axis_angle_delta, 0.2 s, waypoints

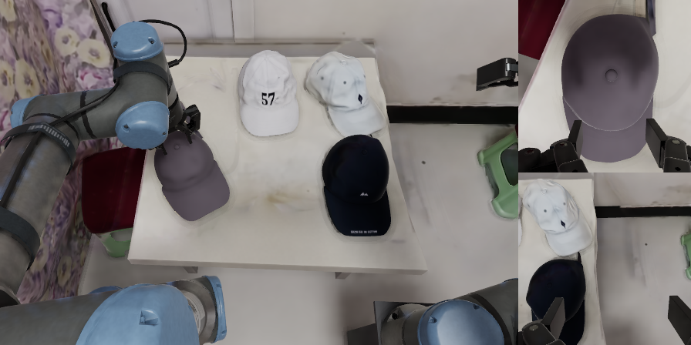R 374 -359 420, 45 0 -89, 1 -100 1, 88. L 388 243 172, -1 0 -100, 51 -86 -1, 57. Camera -41 28 902, 45 3 -90, 4 -100 -1

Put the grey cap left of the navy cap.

left position: 1.2 0.7 -1.5; rotation: -0.54 -0.32 -0.78 0.1; gripper: 5.7
